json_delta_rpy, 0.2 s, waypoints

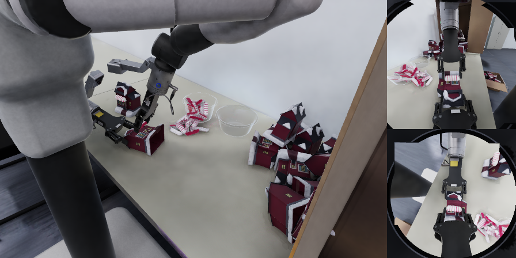R 231 -4 92, -16 35 -92, 92 39 -1, 50. L 210 44 32, 36 -86 -36, -92 -39 0, 60. Camera -115 -579 522, 58 59 -56, 72 -69 2

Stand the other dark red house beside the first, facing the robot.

{"right": {"position": {"x": -2.7, "y": 7.4, "z": -4.8}, "rotation": {"roll": 0.1, "pitch": 0.1, "yaw": 0.1}, "grip": 0.56}, "left": {"position": {"x": 0.0, "y": 0.1, "z": 0.1}, "rotation": {"roll": 0.0, "pitch": 0.0, "yaw": -0.1}, "grip": 0.66}}
